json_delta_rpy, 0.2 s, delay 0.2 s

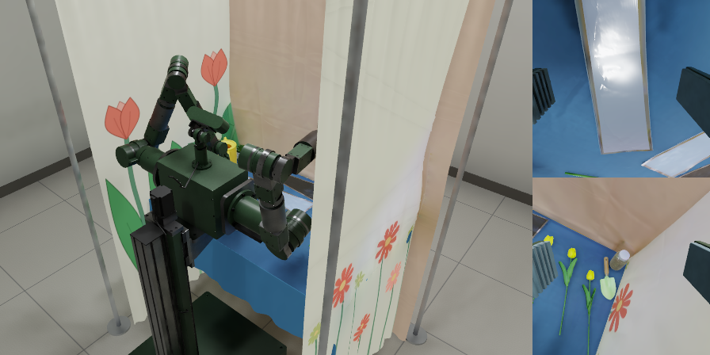R 375 -370 472, 78 -1 -62, 30 -87 39, 86. L 221 74 96, 9 -11 -99, 77 63 0, 86. Camera -865 -1010 1289, 63 53 -56, 64 -76 0

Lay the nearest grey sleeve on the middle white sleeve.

{"left": {"position": {"x": -1.7, "y": 1.1, "z": -2.4}, "rotation": {"roll": 0.1, "pitch": 0.0, "yaw": 0.7}}}
